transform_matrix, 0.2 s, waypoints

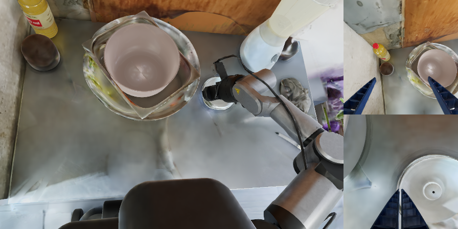R 475 -297 39, 27 17 -95, 26 -96 -10, 3. L 540 215 510, 58 -9 -81, -16 -99 0, 101. Camera 150 39 880, 27 -21 -94, -5 -98 20
right matrix: 0.927 0.259 0.272 0.475 0.218 -0.961 0.172 -0.297 0.306 -0.100 -0.947 0.039; gripper: 0.003
left matrix: 0.799 -0.160 0.580 0.540 -0.131 -0.987 -0.091 0.215 0.587 -0.003 -0.810 0.510; gripper: 0.101

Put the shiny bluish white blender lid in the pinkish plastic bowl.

right matrix: 0.926 0.261 0.273 0.474 0.219 -0.960 0.173 -0.297 0.308 -0.100 -0.946 0.040; gripper: 0.000
